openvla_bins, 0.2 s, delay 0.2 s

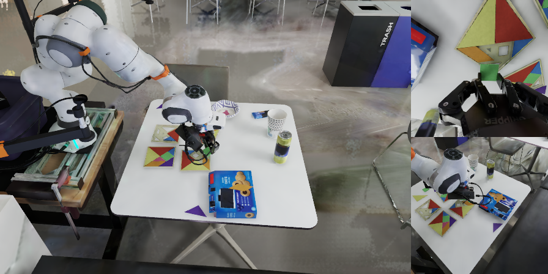R 19 50 1287, 16 60 78, -60 -57 57, 41. Camera 920, 0 -76 -65

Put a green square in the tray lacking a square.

126 133 134 129 127 127 111
